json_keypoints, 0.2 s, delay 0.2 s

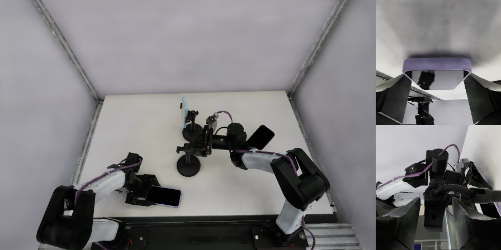R 296 30 199, 15 99 -6, 12 -7 -99, 47. L 169 186 11, -4 -26 -96, 99 -17 0, 76. Camera -81 20 904, 57 2 -82, -1 -100 -2
{"right": {"points": [277.3, -88.1, 205.4, 291.6, 32.8, 231.6, 299.5, 27.8, 165.7]}, "left": {"points": [173.9, 217.4, 126.4, 216.0, 177.9, 10.8, 121.7, 194.0, 10.5]}}

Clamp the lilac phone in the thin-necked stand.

{"right": {"points": [284.1, -88.9, 209.6, 298.7, 31.9, 237.7, 307.4, 26.9, 168.9]}, "left": {"points": [174.0, 217.9, 126.0, 195.3, 183.8, 9.6, 140.6, 193.2, 10.1]}}
